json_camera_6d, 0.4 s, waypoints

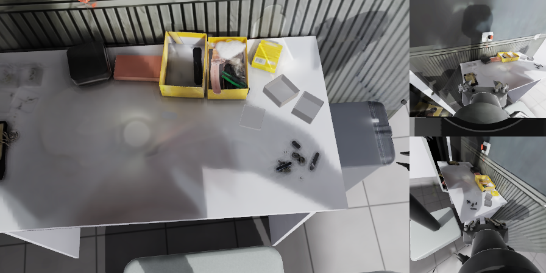R 376 43 805, -51 -13 85, 38 -92 9, 20. L -459 128 718, 25 -51 82, 96 26 -13, 89. Camera 915, 0 -37 -93
{"right": {"position": [0.376, 0.043, 0.805], "rotation": [-0.771, -0.374, -0.516, 0.385, -0.919, 0.091], "gripper": 0.020}, "left": {"position": [-0.459, 0.128, 0.718], "rotation": [0.154, -0.820, -0.551, 0.956, 0.264, -0.125], "gripper": 0.089}}

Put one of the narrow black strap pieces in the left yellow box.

{"right": {"position": [0.338, 0.036, 0.845], "rotation": [-0.890, 0.045, -0.454, -0.088, -0.993, 0.075], "gripper": 0.019}, "left": {"position": [-0.459, 0.128, 0.718], "rotation": [0.154, -0.820, -0.551, 0.956, 0.264, -0.125], "gripper": 0.089}}
